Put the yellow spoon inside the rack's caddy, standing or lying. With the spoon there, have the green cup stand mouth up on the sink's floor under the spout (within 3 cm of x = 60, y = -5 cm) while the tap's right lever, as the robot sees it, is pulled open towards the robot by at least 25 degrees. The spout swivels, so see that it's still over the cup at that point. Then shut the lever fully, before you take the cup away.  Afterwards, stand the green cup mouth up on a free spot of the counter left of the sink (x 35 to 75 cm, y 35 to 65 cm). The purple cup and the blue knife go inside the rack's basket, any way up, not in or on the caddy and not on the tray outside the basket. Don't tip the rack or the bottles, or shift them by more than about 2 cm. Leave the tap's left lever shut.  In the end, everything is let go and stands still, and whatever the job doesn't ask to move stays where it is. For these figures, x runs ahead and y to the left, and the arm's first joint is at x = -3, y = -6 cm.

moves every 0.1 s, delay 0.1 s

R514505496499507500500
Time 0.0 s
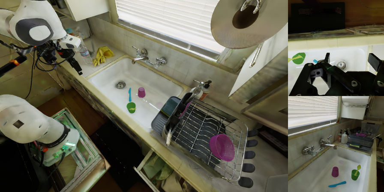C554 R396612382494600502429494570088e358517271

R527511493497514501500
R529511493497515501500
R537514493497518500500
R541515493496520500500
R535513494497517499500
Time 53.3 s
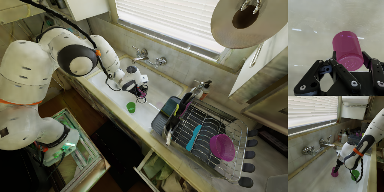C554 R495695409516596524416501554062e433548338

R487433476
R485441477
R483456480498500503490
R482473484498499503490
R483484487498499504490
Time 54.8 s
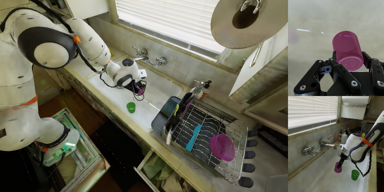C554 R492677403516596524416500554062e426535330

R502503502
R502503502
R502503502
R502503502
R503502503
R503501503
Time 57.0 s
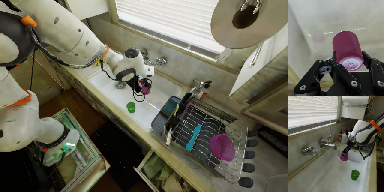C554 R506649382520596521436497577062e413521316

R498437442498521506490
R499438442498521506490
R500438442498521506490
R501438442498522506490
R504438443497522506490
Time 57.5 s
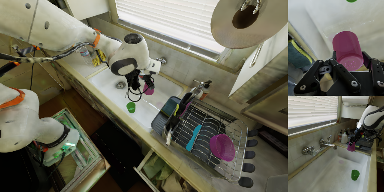C554 R510626364520596517457493590061e400514306

R506438443497522506490
R507439444497521506490
R511443442497522505490
R515446441497522505490
R518457444498521504490
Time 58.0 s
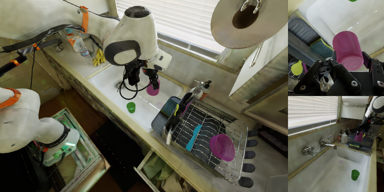C554 R516603346520597513480491598061e393512300

R519466449498519503490
R519474453498517503490
R512484465498513503490
R515488466498512502490
R519490465499512501490
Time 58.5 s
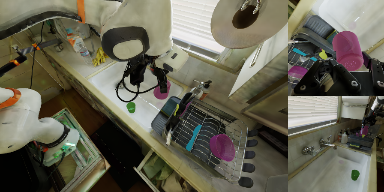C554 R524593332523597512496488599061e393512298

R524490460500513500490
R519492467500511500490
R523494467500512500490
R526495468501512499490
R532495465502513498490
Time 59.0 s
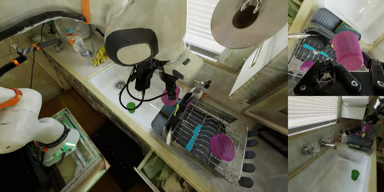C554 R533589320526596511506487599061e396512297

R526497472502511498490
R528497470502512498490
R530496469503512498490
R534494465503513497490
R527496471503511498490
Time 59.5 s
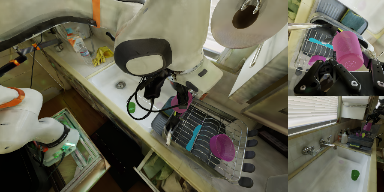C554 R543588309532594511517483597061e402514297

R529500471502511498490
R531503470503512498490
R535505466503514497490
R527505472502511498490
R523517477500509501490
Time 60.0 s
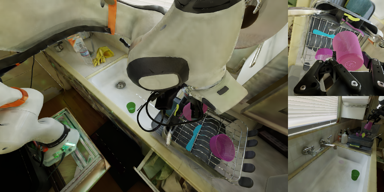C554 R553589299537592510526479594061e409516297

R520527482498507504490
R521535482497506505490
R518528485498505504490
R517531485497505505490
R516534486497505505490
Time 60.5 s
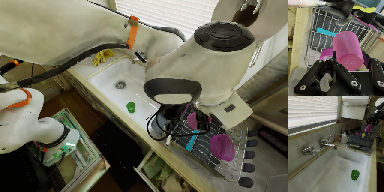C554 R559600295533594507530483594061e418520298

R515538486496505505490
R512530488497505504490
R509532491496506506490
R505535495496506509490
R502537497496506511490
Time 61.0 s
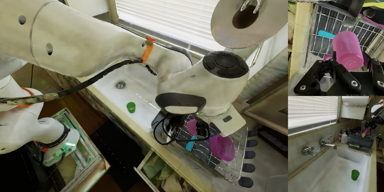C554 R562614293528596504532487594061e427526300

R500530498496505510490
R498527499495505510490
R496522500495504509490
R494518499495504509490
R494515498496504508490
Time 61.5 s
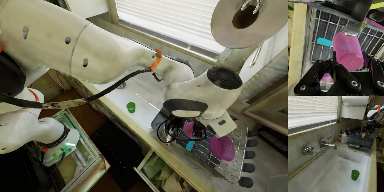C554 R563626296519598502534492594061e433531302

R494512497496504507490
R494506495496504506490
R495504494496504505490
R495504494497504504490
R495505494497504504490
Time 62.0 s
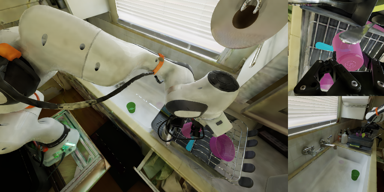C554 R563631296516599501535493593061e436534302

R495506494497504503490
R495507494497504503490
R496504494497504503490
R496502494497504502490
R497499494497504502490
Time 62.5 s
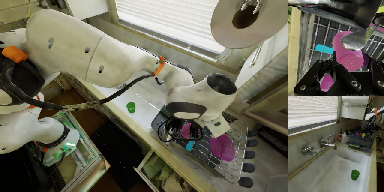C554 R562634296514599501535494593061e437534303

R497498494497503502528
R497497494497503502528
R497497494497503501528
R497497495497503502520
R497498496498502502511
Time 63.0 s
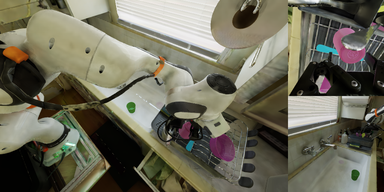C554 R562634295514599499537496593087e437534303

R496498498
R497499498
R498500499
hold
hold
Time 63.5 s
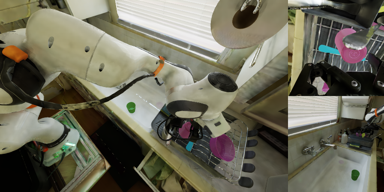C554 R561633295513599498538497592089e436534303

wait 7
R499477503504499496500
R497453507509499493500
R487436516510497493500
R475427524510495494500
R460431533509493497500
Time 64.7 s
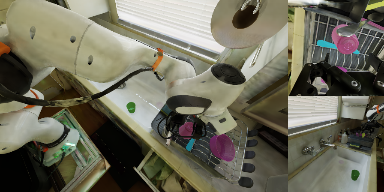C554 R562619297518598502537491592089e431530302

R451439540508493500500
R448455542507492501500
R449469539505493501500
R451479535504493501500
R462490524503495501500
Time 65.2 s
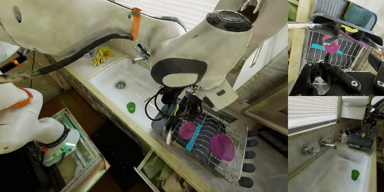C554 R549600311518598510530485594089e417520301

R461499522501495504500
R458507523498494506500
R455511527497492508500
R463509523498494506500
R464512522498494506500
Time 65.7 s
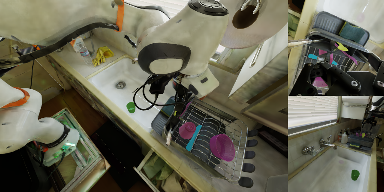C554 R537601320509599510524489596089e411517301

R462516521498494506500
R458521523497493507500
R465517519498495505500
R465518520498495505500
R463519520498494505500
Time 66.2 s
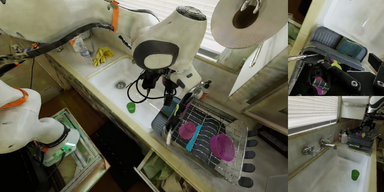C554 R526607328500600507518493598089e409517303

R460522522497493507500
R466517518498495505500
R468520519498495505500
R467523519498494505500
R465528521497493507500
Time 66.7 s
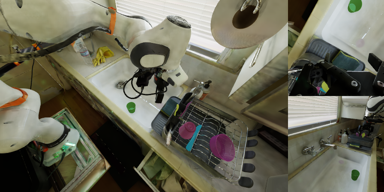C554 R516615335491600503511498599089e409516304

R471523517498495505500
R473526517498494507500
R474530517498493509500
R473535520498492512500
R480529516499493509500
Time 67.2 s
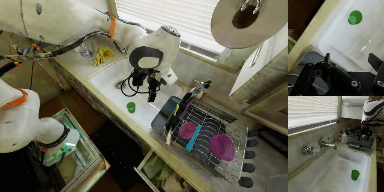C554 R506625341480598499504502600089e411518307

R482531518499493510500
R483532519500492512500
R482535522500491514500
R487529520501492511500
R488532522502492512500
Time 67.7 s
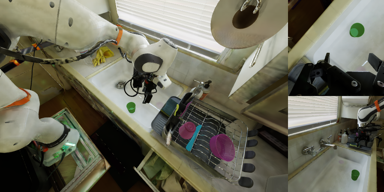C554 R498637346467594492496507600089e418522312

R488534524502492513500
R486538526502492514500
R490531523503494511500
R490533523503494512500
R488534524503493513500
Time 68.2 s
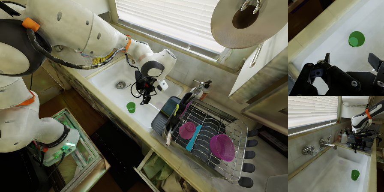C554 R493649351455588487487508599089e427530318

R487538525502492515500
R490531523503494512500
R490534524503494512500
R489535525503494513500
R488536526503493514500
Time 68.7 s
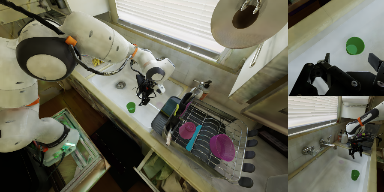C554 R488662356443580482478507597089e436541324

R490531524503494512500
R492530523503495511500
R493525520503496510500
R494521519504496509500
R495518518504497508500
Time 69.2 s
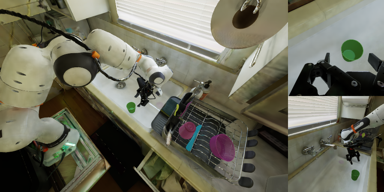C554 R484672361435572476471506596089e442552329

R496515516504497506500
R497512515504498505500
R497510514504498505500
R497509514504498505500
R497509513504498505500
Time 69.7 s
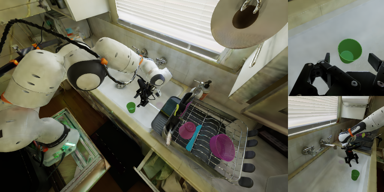C554 R482677363432569474469505595089e445559331

R496509513504498505500
R497508512504499504500
R498505511504499503500
R499503510504500502500
R499500509504500502500
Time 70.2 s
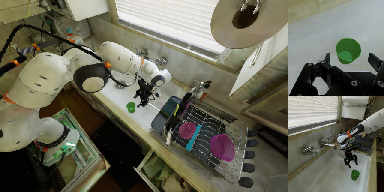C554 R482680364430567473467504594089e446563332

R498500509504500502500
R498500508504500502500
R498500508504500502500
R499501505503500501500
R499501503
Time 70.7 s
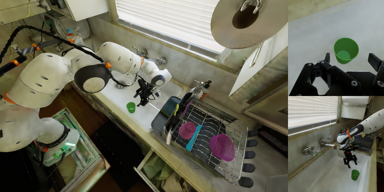C554 R482679366430567474467501594089e446564333

hold
hold
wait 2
R497514497
R493529496
R493529496
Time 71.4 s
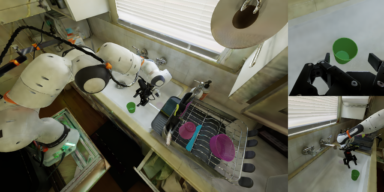C554 R481681366429566475467500594089e447565333

R487532494
R483528493
R485520494
R483513494
R482507494
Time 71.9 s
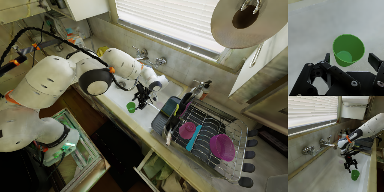C554 R476691364428565475467500594089e448568333

R482504493
R485500494
R487498494
R487496494
R487497493
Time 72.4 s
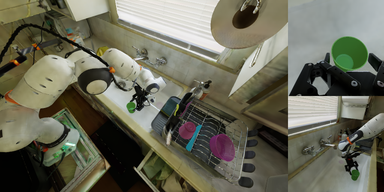C554 R472693363428565475467500594089e447566333

R486497493
R486497493
R486497494
R489497495
R492496495
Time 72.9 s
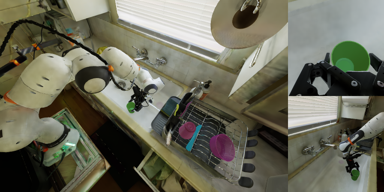C554 R469694362428565475467500594089e446564333

R494496496
R495496497
R496497497
R496497497
R495497496
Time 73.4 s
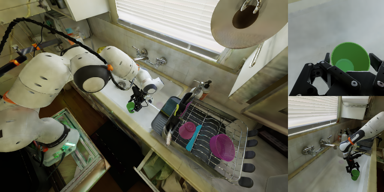C554 R469693362429566476467500595089e446562332

R494498496
R495499496
R497501497
R499502498
R501502499
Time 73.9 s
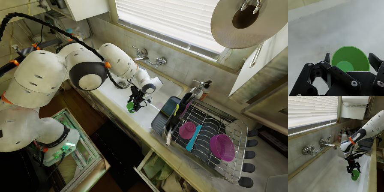C554 R467692361430567475467500594089e445560332

R502502500
R502501501
R502501501
R502501501
R502501501
R502501501
R502501501
R501501501
R501501501500500501460
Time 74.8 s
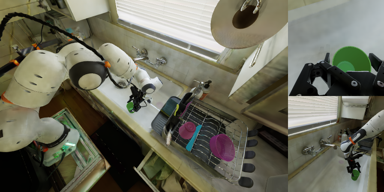C554 R467692361430567475467500594089e444559332

R501501501500500501460
R501501501500500501460
R500502500500500501460
R499502500500500501460
R499501500500500501460
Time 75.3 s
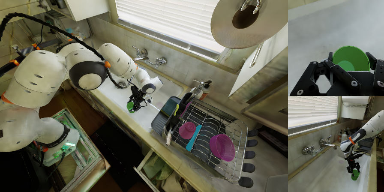C554 R468692361430567475467500594077e445560332

hold
hold
hold
hold
R499489506
R500477512
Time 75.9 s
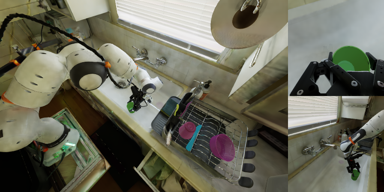C554 R468692361430567475467500594077e445560333

R501476525500508500490
R503476536500516500490
R504480544498522500490
R505485546497525500490
R504489534497519500490
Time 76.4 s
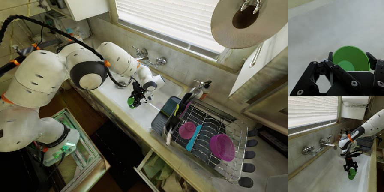C554 R469688375426567490484498599077e445560333

R504493534497520500490
R505495539497523500490
R506496532498519500490
R508497535498520499490
R509498540498523499490
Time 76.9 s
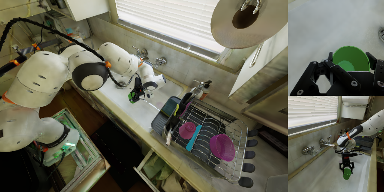C554 R470687387424565506506499600077e445562333

R508497533498520499490
R509497535498521499490
R509497540498524499490
R508496532498520499490
R507496534497521499490
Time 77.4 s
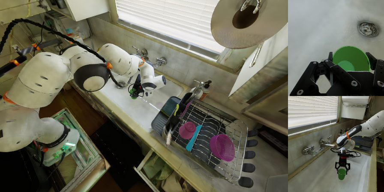C554 R472687402428565524531498595077e445563334

R507496537497523499490
R505496529497519500490
R502497527497519500490
R502499525497520500490
R502499525497520500490
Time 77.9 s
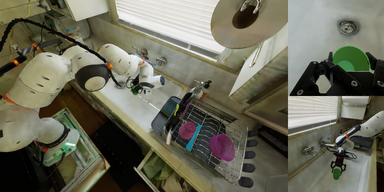C554 R475687414435565540551498586077e445563334

R500498516496514500490
R499501510496510499490
R499504507496507499490
R499507506497506499490
R498505504497505499490
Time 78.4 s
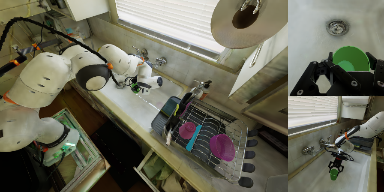C554 R476689419440565546560499580077e445564335

R499505503497504499490
R500504502497504499490
R501504502497503499490
R501505502498503499490
R501505503498503499490
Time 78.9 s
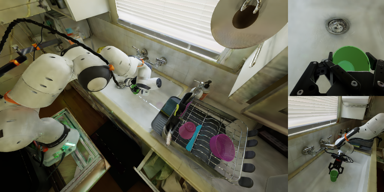C554 R475692419440565546561499579077e445565336

R502504503498503499490
R502504503498503499490
R502504503498503499490
R502504502498503499490
R502504502498503499514
R502504502498503499512
R501504501498502499512
R499502499499501500506
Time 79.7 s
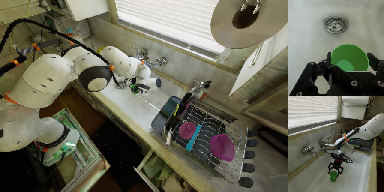C554 R476694420442566547563500578089e445566336

R499496499
R500493499
R501492499
R500492499
R500493498
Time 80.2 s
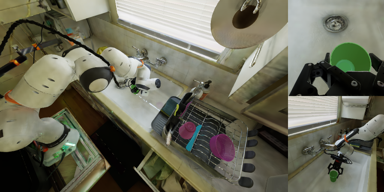C554 R476695421442566547563500577089e445566336

R499494498
R498496497
R497498496
R496499496
R496500496
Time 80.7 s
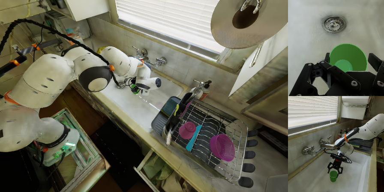C554 R476694421443567548564500577089e445566336

R496499497
R497499498
R498499499
hold
hold
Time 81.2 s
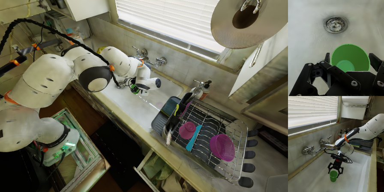C554 R475693420442566547563500578089e445565335

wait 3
R507492494
R514484489
R522476483499500499500
R526472480
R533465474495500494500
R538460470492499491500
R540455468490499488500
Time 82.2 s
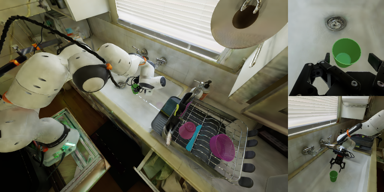C554 R486683412444570545562500578089e444558331

R540452467489499487500
R538450467488499486500
R537451468487499485500
R534449474487499485500
R533446478487498485500
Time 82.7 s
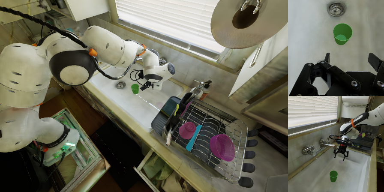C554 R503664398458584533561500579089e438546328

R530442486489499483460
R529439492490501480460
R525435500492502478461
R522434506494502476471
R518434512495503476481
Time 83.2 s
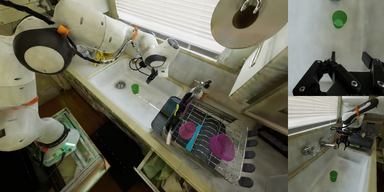C554 R514639393479595521560496580056e428535326

R516434516495503476491
R516437520496503475500
R517440523496502474500
R519445530497502476500
R522449536497502479500
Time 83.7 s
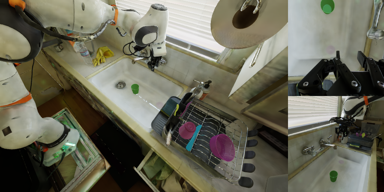C554 R521614398508599513560484579047e417526325

R522464538499502484500
R524477537500502488500
R523488533500501491500
R524494531500501492500
R522497529500500493500
